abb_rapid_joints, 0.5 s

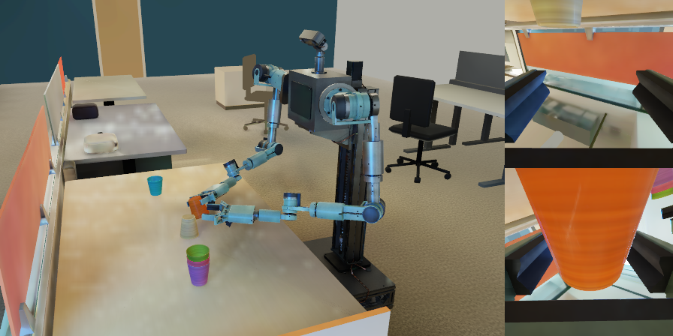R joints 104 -106 -92 -68 -67 -22 -101, 619 15 87, 77 64 0, -61 72 33, 62. L joints 90 89 -61 -92 -77 -18 -113, 622 200 131, 90 -44 2, 44 90 -1, 74. Torso joints 610. Base. Head 0 51. Camera 977 1739 884, -32 -88 -34, -94 34 0
T_ROB_R: MoveAbsJ [103.7,-106.5,-92.1,-68.0,-67.1,-22.2,-100.6], vmax, fine, tool0;
T_ROB_R: g_MoveTo 62.2;
T_ROB_L: MoveAbsJ [89.6,89.2,-60.6,-91.5,-76.8,-18.4,-113.0], vmax, fine, tool0;
T_ROB_L: g_MoveTo 73.9;
Set_torso [610.4];
Set_base [0.0,0.0,0.0];
Set_head [0.0,51.0];

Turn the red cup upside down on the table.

T_ROB_R: MoveAbsJ [104.3,-107.6,-88.0,-61.5,-60.3,-28.2,-130.5], vmax, fine, tool0;
T_ROB_R: g_MoveTo 58.5;
T_ROB_L: g_MoveTo 75.4;
